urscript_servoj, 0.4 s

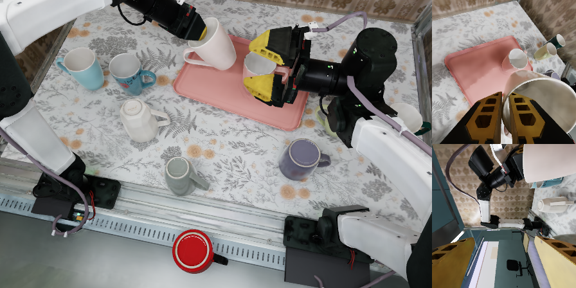R joints 16 67 35 35 -72 92, 223 -64 293, 0 100 1, 1 1 -100, 89. L joints -25 97 84 -43 29 4, 366 68 207, 27 -63 -72, -63 -69 37, 7. Camera -119 -67 701, 40 8 -91, 20 -98 0
servoj([0.2767, 1.1780, 0.6191, 0.6084, -1.2542, 1.6068]) # right
rq_move(12) # right
servoj([-0.4377, 1.6951, 1.4740, -0.7463, 0.5076, 0.0658]) # left
rq_move(236) # left

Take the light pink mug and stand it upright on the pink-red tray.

servoj([0.2767, 1.1790, 0.6143, 0.5807, -1.2544, 1.6012]) # right
rq_move(10) # right
servoj([-0.5063, 1.9799, 1.8868, -1.1108, 0.2757, 0.3610]) # left
rq_move(255) # left
